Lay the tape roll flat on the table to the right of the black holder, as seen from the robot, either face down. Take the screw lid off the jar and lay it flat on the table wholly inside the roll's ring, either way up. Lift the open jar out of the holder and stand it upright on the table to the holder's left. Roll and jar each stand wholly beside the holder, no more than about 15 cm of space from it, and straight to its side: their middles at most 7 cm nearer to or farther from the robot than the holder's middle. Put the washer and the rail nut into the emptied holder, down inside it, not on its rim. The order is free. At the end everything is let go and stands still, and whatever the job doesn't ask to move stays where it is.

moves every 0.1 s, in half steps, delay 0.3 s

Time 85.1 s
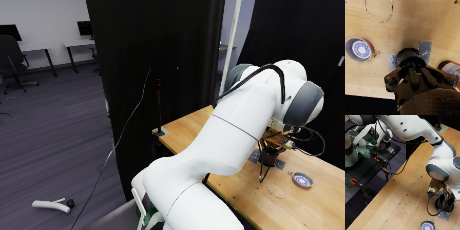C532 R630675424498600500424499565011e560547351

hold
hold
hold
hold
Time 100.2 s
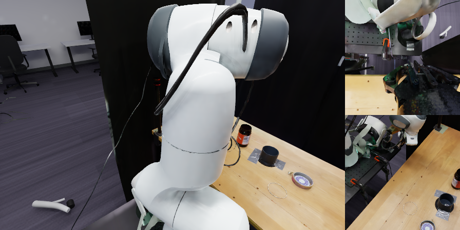C532 R523662391469592477438499578020e518514329

R594488524501496496490
R578492521
R583494524499496498490
R588496526499494498490
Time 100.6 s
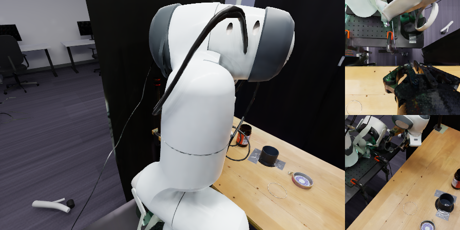C532 R533659394473594480439499579020e519514328

R598496530501494496490
R581498524499494498490
R583500524499494498490
R588500526499494498490
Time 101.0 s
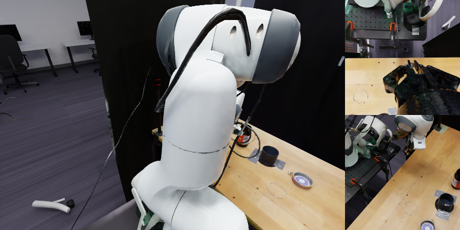C532 R546657398477596483439499579020e522515329

R600498529501494496490
R583500524
R586500525501496496490
R590500526501496496490
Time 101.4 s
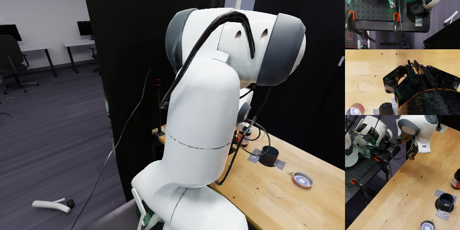C532 R555656401479597485439499579020e525516331

R602498530503494495490
R586502525501494496490
R590504526501494496490
R593504527501496496490
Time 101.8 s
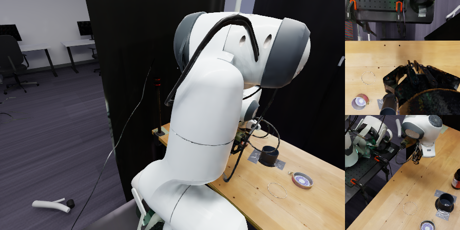C532 R566655404482598487439499579020e528517333

R605502532503496495490
R588504524501496496490
R592504525501494496490
R595506526501494496490
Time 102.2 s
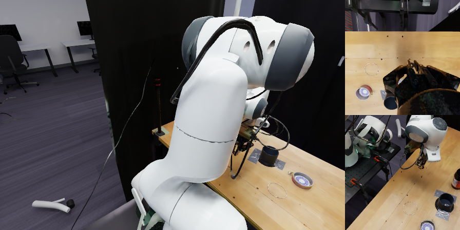C532 R577654407485598490439499579020e532519335

R605504532502494493490
R588504524501494496490
R592506525501494496490
R596506526501496496490
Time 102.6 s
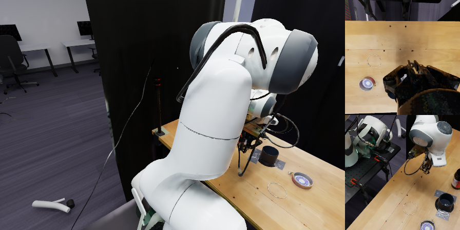C532 R589653411488599492439499579020e536522337

R606504529502496493490
R589506522501496496490
R591506523501494496490
R596506526500494494490
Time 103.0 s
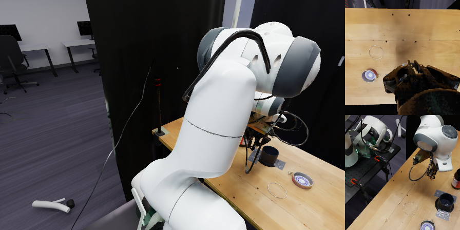C532 R600652415492600495439499579020e540525339

R608504528502494493490
R589506522501496496490
R593516521501496496490
R595524522500496494490
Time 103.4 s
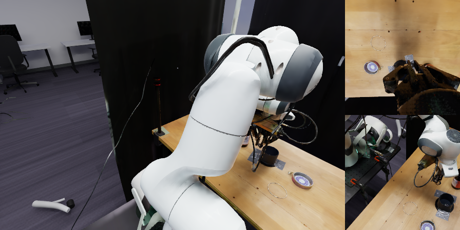C532 R611651418495600498439499579020e544528342

R586526521500494494490
R575546518499494496490
R561566514
R545580511
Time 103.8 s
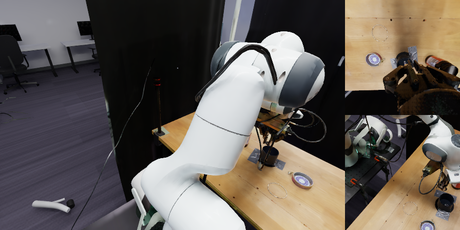C532 R623652422499600500439499579020e549533345

R536584507
R528572503
R526560502
R525548500
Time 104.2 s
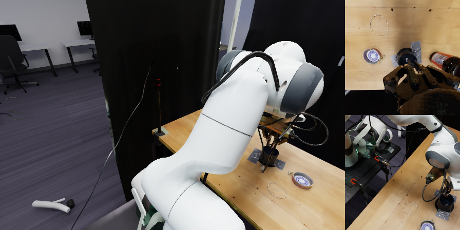C532 R628658423499600500439499579020e553538348

R525540500
R523530499
R523528499
R523528499
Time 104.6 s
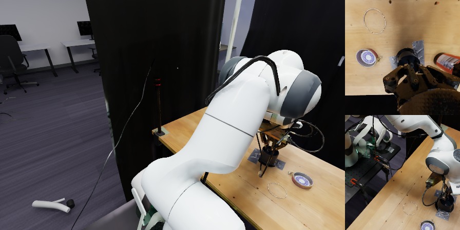C532 R628667424499600500439499579020e556542350

R523530499
R523532499
R522532497
R522528497
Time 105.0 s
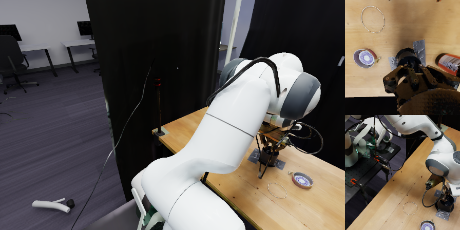C532 R628669424499600500439499579020e556543351

R520522498
R521516500
R521512500
R521512500
